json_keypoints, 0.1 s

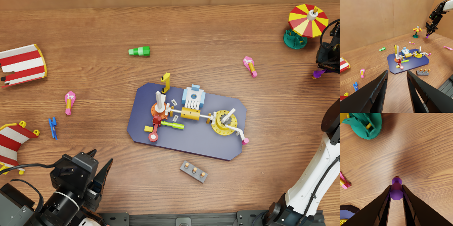R 446 -446 87, 9 -3 -100, -36 -93 -1, 21. L 140 181 280, 80 -45 -41, -50 -87 -2, 39. Camera 30 36 886, 33 -1 -94, -2 -100 0
{"right": {"points": [435.9, -442.7, 206.6, 454.0, -426.6, 87.3, 439.0, -465.1, 86.9]}, "left": {"points": [45.0, 234.9, 329.0, 125.9, 155.9, 279.3, 155.1, 207.0, 280.4]}}

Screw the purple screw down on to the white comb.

{"right": {"points": [424.9, -404.5, 230.4, 441.6, -395.7, 111.5, 439.1, -415.5, 111.3]}, "left": {"points": [45.0, 235.0, 328.9, 125.7, 155.5, 279.3, 155.5, 207.5, 280.5]}}
